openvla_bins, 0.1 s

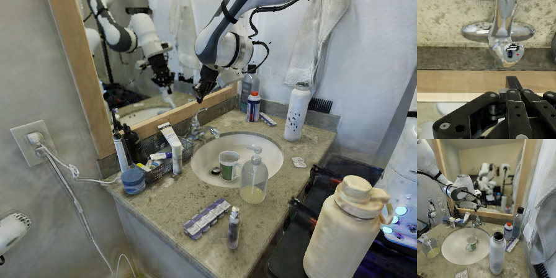R -37 -162 903, -32 65 68, -62 39 -67, 0. Camera 497, -1 -86 -50

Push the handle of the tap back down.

128 129 128 128 128 128 1
